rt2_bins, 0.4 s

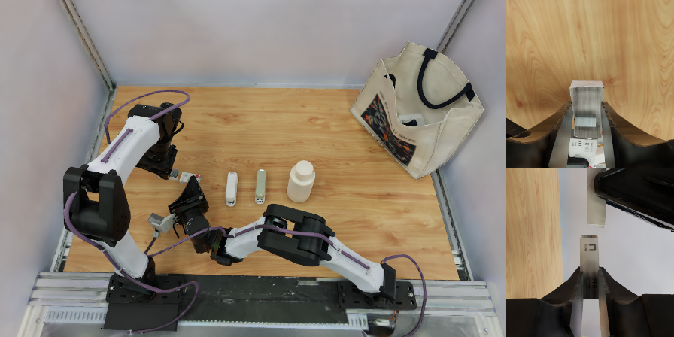R 275 199 114, 88 47 -2, 1 2 100, 15. L 302 277 130, 6 35 -93, 99 -13 1, 27. Camera -174 10 970, 50 2 -86, 2 -100 -1

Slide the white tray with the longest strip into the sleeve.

0 128 128 129 130 128 128 223 127 128 128 128 128 131 185
